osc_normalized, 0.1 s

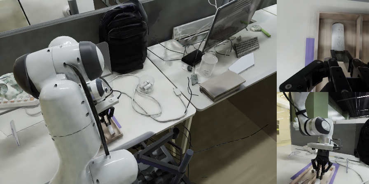R 387 -161 55, -38 -4 -92, -8 100 -1, 20. Camera -211 -25 981, 58 -33 -75, -50 -87 0

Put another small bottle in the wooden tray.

[0.000, 0.000, 0.000, 0.000, 0.000, 0.000, 0.92]
